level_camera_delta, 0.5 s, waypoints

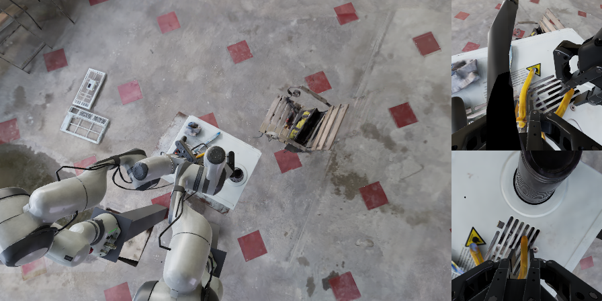R -70 1083 77, -9 99 -8, 0 -9 -100, 28. L -150 1076 137, 50 83 25, 60 -11 -79, 22. Camera 1432, 0 99 16, 100 0 0

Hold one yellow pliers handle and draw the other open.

R507428505499500500501 L465445485500500501499
